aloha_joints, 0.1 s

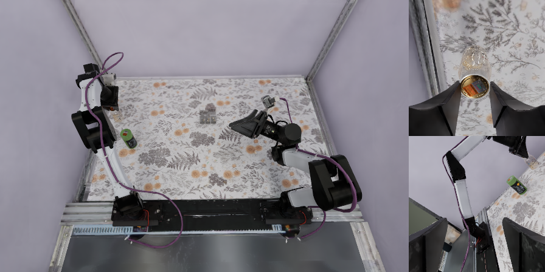R joints 13 77 24 79 -54 74, 246 -82 286, 32 91 25, 64 -1 -77, 76. L joints 19 131 120 -58 6 18, 473 468 105, 37 2 -93, 0 -100 -2, 39. Camera -196 25 966, 51 0 -86, -1 -100 -1
[0.334, 2.285, 2.092, -1.020, 0.110, 0.319, 0.45, 0.231, 1.345, 0.424, 1.370, -0.950, 1.291, 0.88]

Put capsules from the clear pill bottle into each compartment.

[0.348, 2.288, 2.063, -1.000, 0.133, 0.347, 0.00, 0.231, 1.345, 0.424, 1.370, -0.950, 1.291, 0.88]
